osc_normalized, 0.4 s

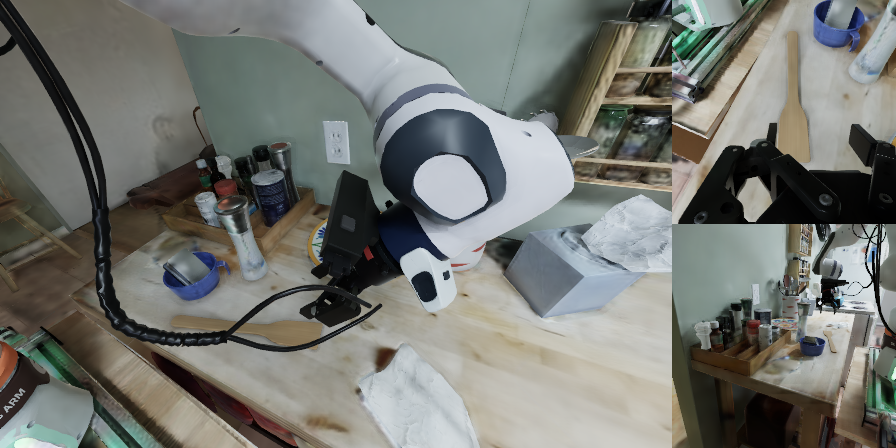R 319 -301 113, -24 72 -65, 94 35 3, 73. Camera 104 -494 448, 68 43 -59, 48 -87 -8

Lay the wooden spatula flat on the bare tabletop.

[0.002, 0.002, 0.079, 0.002, 0.002, -0.001, -0.64]
